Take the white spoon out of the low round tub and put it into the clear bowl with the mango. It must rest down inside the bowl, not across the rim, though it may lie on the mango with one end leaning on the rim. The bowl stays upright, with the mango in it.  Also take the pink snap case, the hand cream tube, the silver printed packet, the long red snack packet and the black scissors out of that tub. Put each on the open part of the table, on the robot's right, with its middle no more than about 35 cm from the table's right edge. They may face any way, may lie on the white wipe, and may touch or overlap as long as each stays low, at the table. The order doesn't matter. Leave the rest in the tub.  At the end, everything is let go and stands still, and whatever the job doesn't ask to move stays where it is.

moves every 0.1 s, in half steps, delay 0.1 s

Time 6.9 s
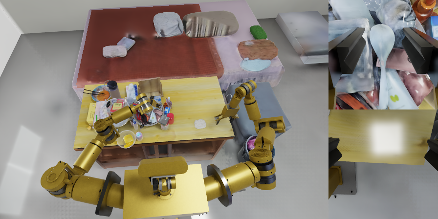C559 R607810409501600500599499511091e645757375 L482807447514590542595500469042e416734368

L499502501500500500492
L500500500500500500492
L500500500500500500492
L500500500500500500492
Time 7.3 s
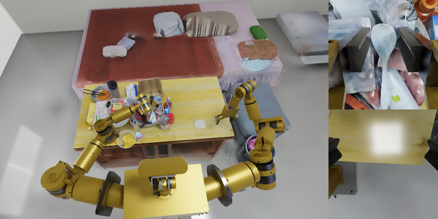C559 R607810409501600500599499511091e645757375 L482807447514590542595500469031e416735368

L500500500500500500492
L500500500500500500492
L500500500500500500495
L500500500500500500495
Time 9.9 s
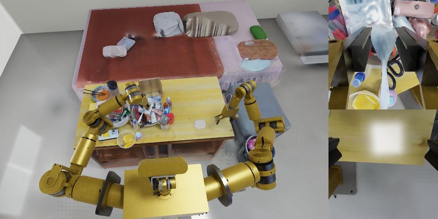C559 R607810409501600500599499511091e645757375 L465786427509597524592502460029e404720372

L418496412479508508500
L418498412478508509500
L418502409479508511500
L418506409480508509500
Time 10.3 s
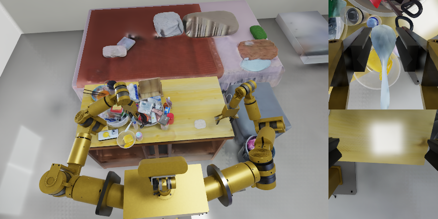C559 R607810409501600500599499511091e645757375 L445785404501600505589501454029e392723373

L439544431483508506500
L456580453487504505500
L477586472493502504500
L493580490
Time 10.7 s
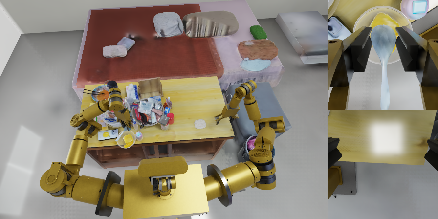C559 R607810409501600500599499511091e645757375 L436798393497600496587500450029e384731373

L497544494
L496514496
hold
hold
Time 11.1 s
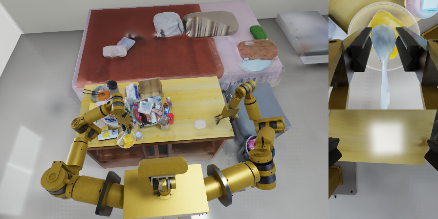C559 R607810409501600500599499511091e645757375 L435804392497600495587500450029e383737371

hold
L501522501497500500500
L503544503496500502500
L501566499
L500578497496500502500
L497566494
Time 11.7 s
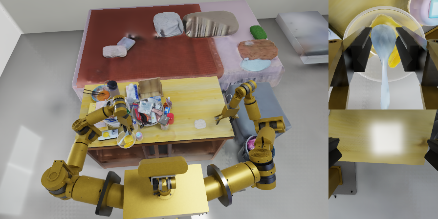C559 R607810409501600500599499511091e645757375 L436816393497600493586500450029e383741370

L498552496
L499526499
L497508497
hold
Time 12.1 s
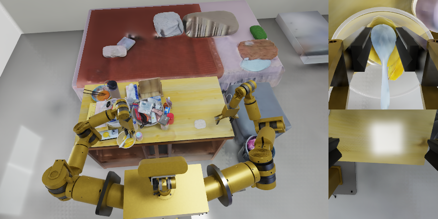C559 R607810409501600500599499511091e645757375 L436822393496600492586499450029e384745369

hold
hold
L500500500500500500514
L500500500500500500512
L500500500500500500508
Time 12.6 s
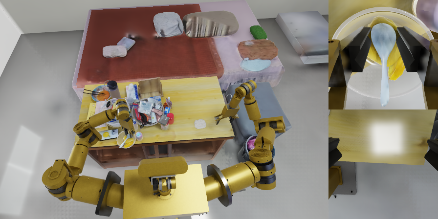C559 R607810409501600500599499511091e645757375 L436822393496600492587499450039e384745369

hold
hold
hold
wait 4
R469486507503492500460 L500490500
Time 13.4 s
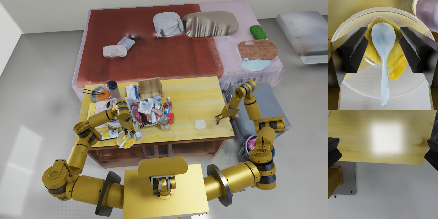C559 R607810409501600500599499511091e644756376 L436822393496600492587499450040e383745369

R437472515506482503460 L500478500
R406458521509474505466e450466535 L500454500
R392450524510472504485e443454540 L501432501
R392446527510470504500 L493406504503496500500
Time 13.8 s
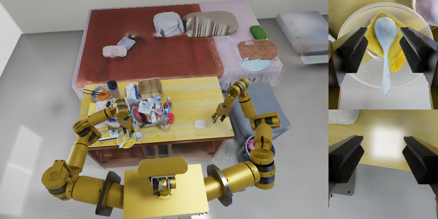C559 R594804412499600504597500525046e636753380 L435816392496600492587500450040e383741370

R386444527511470505500 L483388503503494500500
R383450525510472507500 L449404504508486497500
R379456523510470507500e431452523 L417426504511476497500
R382462523509472505500e435452519 L392454500511470497500
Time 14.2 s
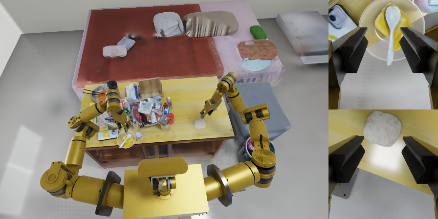C559 R567793418492599512588501547045e619744387 L425794392497600495592501460040e375732371

R385466523509472505500 L383472499513466495500
R380472522507472507500 L385480499513468495500
R379478521509472505500 L392484498511470497500
R377484519507474507500 L419488498508478497500
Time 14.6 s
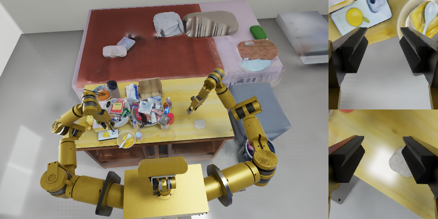C559 R542788424485598516576501565045e604736388 L402789391500600505598501483040e356733365

R377488519504474507500 L441492499506484497500
R380492519506476505500 L467496500503490500500
R377492519506476505500 L490500499
R377494516504474507500
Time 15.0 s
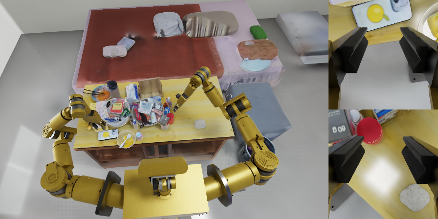C559 R517786430478596517562501578045e588730386 L394788391500600507600500490040e347734361

R377494516504476507500 Le490490496
R391516513504478507500 Le490488496
R400534510504480507500 L496498502
R446554502501490501500
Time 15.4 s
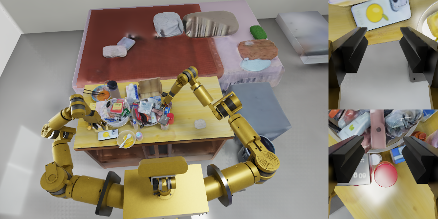C559 R494790435470594517548500588045e575725382 L395788391500600507600500490040e347733361

R486564492
R498540496
R503516497
hold
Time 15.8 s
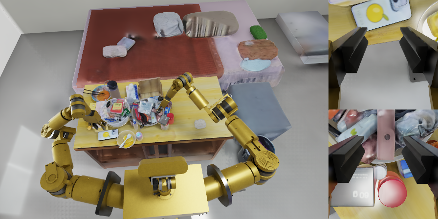C559 R492798433470594515546500589045e572728380 L395788391500600507600500490040e347733361

hold
R500518503
R499536504
R501554501
R503564500
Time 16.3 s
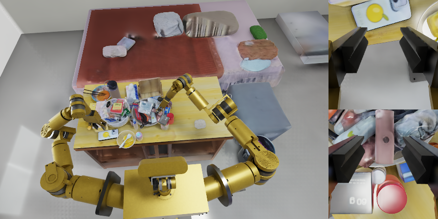C559 R491802434469594516547500588045e572730380 L395788391500600507600500490040e347732361

R503556497
R503544497
R501522499
R503508497
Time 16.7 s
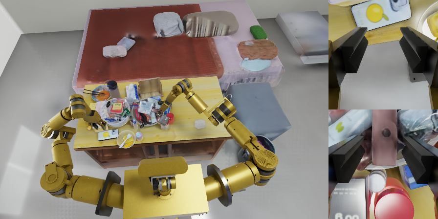C559 R491812434470594516547500588045e573736379 L395788391500600507600500490040e347732361

hold
hold
hold
R501502501500500500494
R504506501500500500494
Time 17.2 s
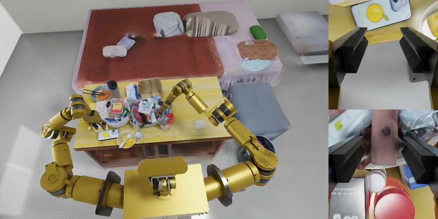C559 R491812434470594516547500588044e573736379 L395788391500600507600500490040e347732361

R504504501500500500489
R503502500500500500489
R500502500500500500489
R500502500500500500489
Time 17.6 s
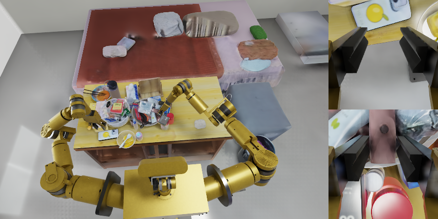C559 R492813435470594516547500588030e574737380 L395788391500600507600500490040e347732361

R500500500500500500489
R500500500500500500489
R500500500500500500494
R500500500500500500494
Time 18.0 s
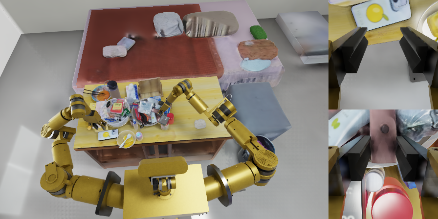C559 R492813435470594516547500588029e574737380 L395788391500600507600500490040e347732361

R500500500500500500494
R500500500500500500504
R500490500
R500480500
R500460500
R499442501
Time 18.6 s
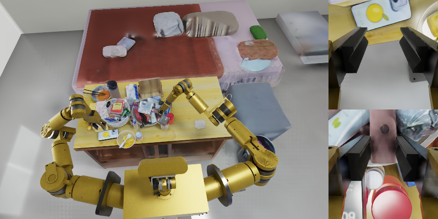C559 R493810434471594516547500588029e573734380 L395788391500600507600500490040e347732361

R497430503
R497424503
R497436503
R497448503
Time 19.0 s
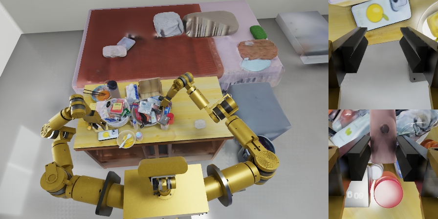C559 R492796435470594517547499588029e572727381 L395788391500600507600500490040e347732361

R499472501
R499490501
hold
hold
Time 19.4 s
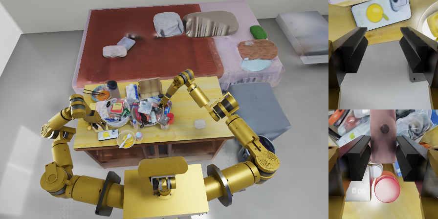C559 R492792435470594517547499588029e574725381 L395788391500600507600500490040e347732361

R527498503499502499500
R554498510499506499500
R588500520499512499500
R612504524497514497500
R622504528498514496500
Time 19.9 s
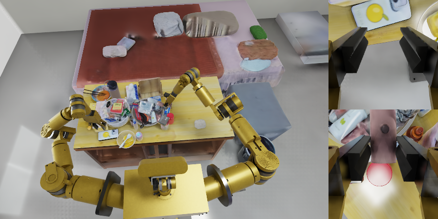C559 R508791437472595516553501585029e584729385 L395788391500600507600500490040e347732361

R624504526498516496500
R624506526498516496500
R624506526498516496500
R624514526498516496500
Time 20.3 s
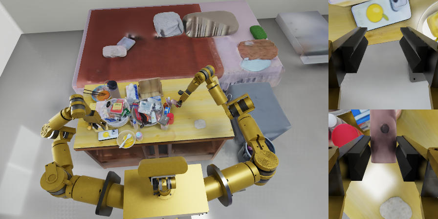C559 R533792441477596518561500579029e601734388 L395788391500600507600500490040e347732361

R624522526498516496500
R614544522497514497500
R605562520497514497500
R575590511497510497500
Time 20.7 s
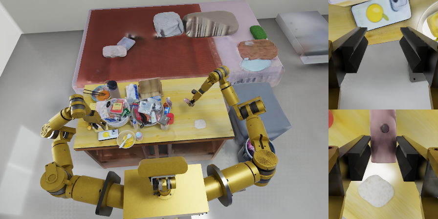C559 R556800446481596518569500572029e616741388 L395788391500600507600500490040e347732361

R543610504
R523614497
R511608494
R504584493
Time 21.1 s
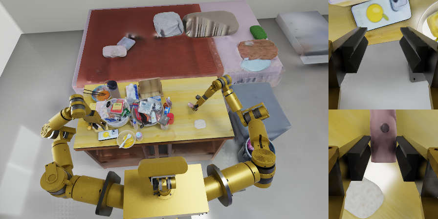C559 R560821447480596519570500571029e623750384 L395788391500600507600500490040e347732361

R504562493
R501530496
R500508497
hold
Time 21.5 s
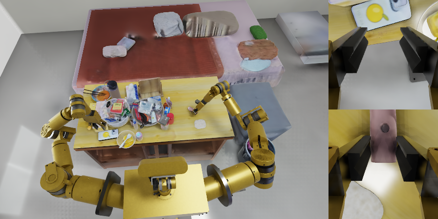C559 R562830446481597518571501571029e624755382 L395788391500600507600500490040e347732361

hold
hold
R500500500500500500518
R500500500500500500518
R500500500500500500513
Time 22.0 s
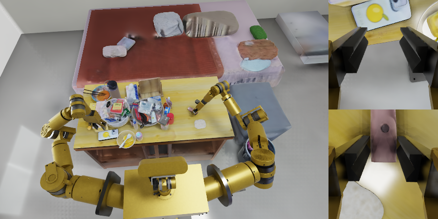C559 R561830446481597518571501571043e624755382 L395788391500600507600500490040e347732361

hold
hold
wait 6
R501462499503506500500
R501424499504510501500
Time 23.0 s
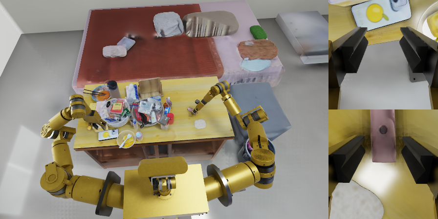C559 R561827445482597518572500569045e624753382 L395788391500600507600500490040e347732361

R500392503507510504500
R503374506507514507500
R482374502509516505500
R460380496509518505500
